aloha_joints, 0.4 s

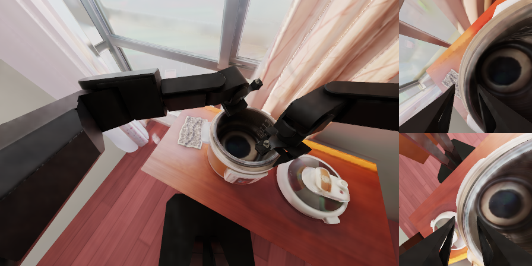R joints -69 52 95 -114 -70 53 68, 351 -187 235, -29 13 -95, 87 44 -21, 42. L joints 65 -8 -86 90 52 16 -79, 554 -80 236, 29 -14 -95, -88 -43 -21, 42. Torso joints 35. Base. Camera 218 24 624, 50 3 -86, 2 -100 -2
[1.127, -0.144, -1.495, 1.564, 0.914, 0.282, -1.375, 0.42, -1.212, 0.913, 1.665, -1.985, -1.230, 0.922, 1.185, 0.42, 0.035, 0.000, 0.000, 0.000]

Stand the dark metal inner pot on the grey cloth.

[1.129, -0.141, -1.496, 1.562, 0.914, 0.282, -1.375, 0.40, -1.203, 0.913, 1.659, -1.985, -1.228, 0.922, 1.185, 0.39, 0.035, 0.000, 0.000, 0.000]
